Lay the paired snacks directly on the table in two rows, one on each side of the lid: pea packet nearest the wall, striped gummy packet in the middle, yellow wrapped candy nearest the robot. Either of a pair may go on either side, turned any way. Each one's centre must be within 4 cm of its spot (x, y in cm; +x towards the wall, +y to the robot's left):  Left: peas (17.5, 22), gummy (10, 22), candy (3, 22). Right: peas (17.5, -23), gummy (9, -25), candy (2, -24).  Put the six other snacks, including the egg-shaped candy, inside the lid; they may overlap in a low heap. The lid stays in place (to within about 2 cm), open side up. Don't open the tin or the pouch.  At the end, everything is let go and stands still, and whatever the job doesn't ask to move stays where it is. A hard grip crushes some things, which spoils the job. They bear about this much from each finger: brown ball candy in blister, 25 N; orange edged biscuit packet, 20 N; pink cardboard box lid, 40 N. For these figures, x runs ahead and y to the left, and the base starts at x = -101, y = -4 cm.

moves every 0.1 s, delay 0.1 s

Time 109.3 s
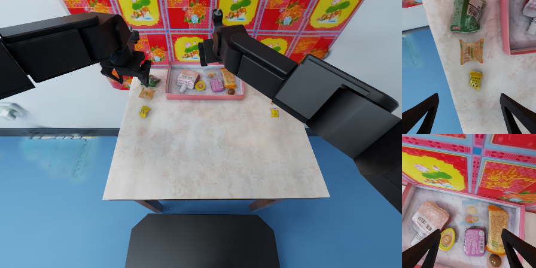C560 R513601385488578561598500520079e573559303 L450602356502600507598500482080e400534297

hold
hold
hold
hold
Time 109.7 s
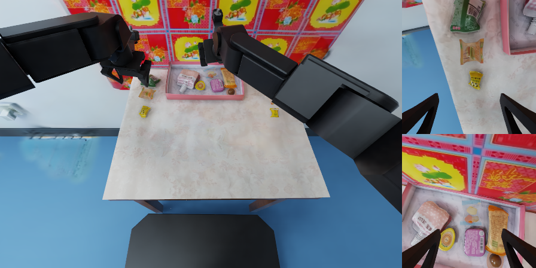C560 R513601385488578561598500520079e573559303 L450602356502600507598500482080e400534297

hold
hold
hold
hold
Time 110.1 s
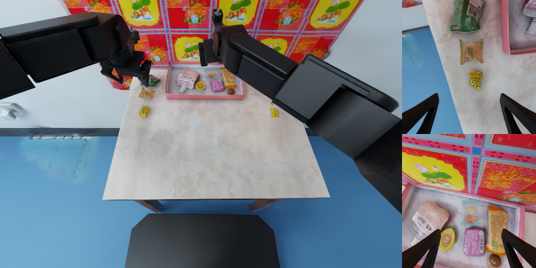C560 R513601385488578561598500520079e573559303 L450602356502600507598500482080e400534297

done
